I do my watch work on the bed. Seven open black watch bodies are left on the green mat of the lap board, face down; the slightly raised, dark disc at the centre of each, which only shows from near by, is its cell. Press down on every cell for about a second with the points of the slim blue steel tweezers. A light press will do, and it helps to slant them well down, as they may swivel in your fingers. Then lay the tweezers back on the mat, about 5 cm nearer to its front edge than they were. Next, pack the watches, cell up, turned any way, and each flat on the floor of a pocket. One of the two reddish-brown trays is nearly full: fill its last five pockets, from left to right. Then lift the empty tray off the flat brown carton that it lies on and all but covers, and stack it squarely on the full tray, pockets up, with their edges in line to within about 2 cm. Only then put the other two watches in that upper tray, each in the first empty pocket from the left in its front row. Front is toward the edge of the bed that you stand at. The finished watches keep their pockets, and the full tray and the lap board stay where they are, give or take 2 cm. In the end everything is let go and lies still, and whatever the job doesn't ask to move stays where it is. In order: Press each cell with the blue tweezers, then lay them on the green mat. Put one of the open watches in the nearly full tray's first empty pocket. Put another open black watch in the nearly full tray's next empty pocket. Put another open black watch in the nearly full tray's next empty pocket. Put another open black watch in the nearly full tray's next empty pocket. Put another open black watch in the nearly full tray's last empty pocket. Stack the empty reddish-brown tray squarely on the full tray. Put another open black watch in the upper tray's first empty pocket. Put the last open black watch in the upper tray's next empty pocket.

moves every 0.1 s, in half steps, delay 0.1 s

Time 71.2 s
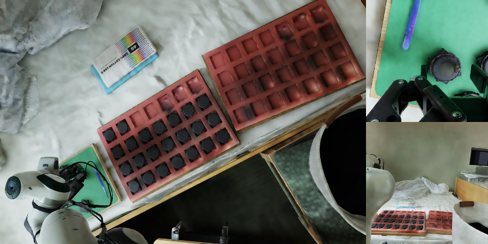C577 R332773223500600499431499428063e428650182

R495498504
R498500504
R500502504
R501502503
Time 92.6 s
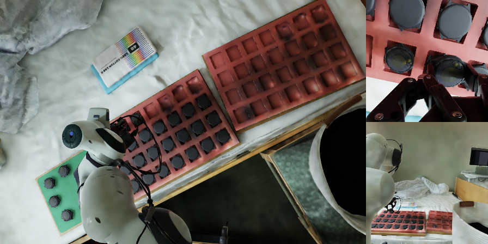C577 R386766273497600508424503435046e454630202

R617480573494520503490
R604482564494516503490
R590482556494514503490
R567488544496512503490
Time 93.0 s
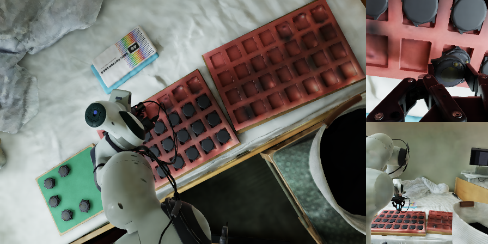C577 R404765286497600508418502442046e462630206

R549494531496510503490
R526510514495506502490
R510522503494504503490
R500522496494502503490
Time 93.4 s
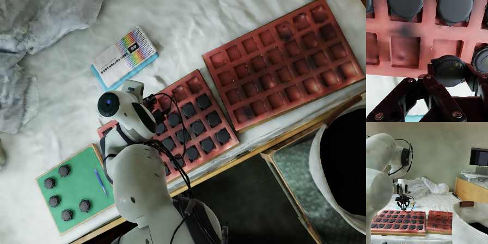C577 R411765291498600509416503446046e465630208

R497518494494502503490
R496508495495500504490
R495502497495500504490
R495498497
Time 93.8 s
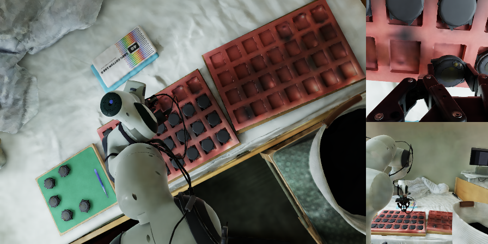C577 R411768291498600508416503446046e465632208

R495498497495502504490
R495498497
R497500496
R500500496
